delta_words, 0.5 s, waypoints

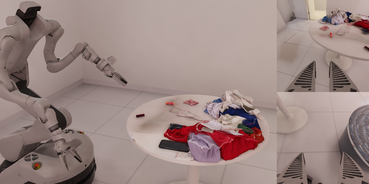R -374 1039 1583, 45 86 -23, -42 -3 -91, 119. L -99 720 2157, 76 64 -12, -16 0 -99, 45. Base. Camera 836, 0 34 94, 100 0 0

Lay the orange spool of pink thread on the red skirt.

R close 1 L right 1 up 1 away 1 tipaway 0 close 1 B526500478
